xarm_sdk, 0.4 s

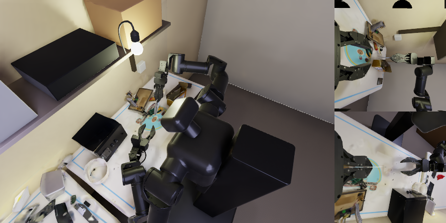R 375 -273 231, -14 52 -84, 97 25 0, 2. L 324 -82 181, 30 -94 -17, -95 -31 0, 50. Camera -88 354 1123, 32 -51 -80, -85 -52 0
right.set_servo_cartesian([375.0, -273.5, 230.7, -179.8, -32.8, 104.4])
right.set_gripper_position(17)
left.set_servo_cartesian([324.2, -82.0, 180.7, 179.4, -80.0, -71.4])
left.set_gripper_position(393)

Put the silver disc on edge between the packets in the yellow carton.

right.set_servo_cartesian([368.0, -337.4, 231.7, -178.9, -29.6, 97.7])
right.set_gripper_position(0)
left.set_servo_cartesian([316.2, -53.6, 180.9, 179.7, -80.1, -71.5])
left.set_gripper_position(516)
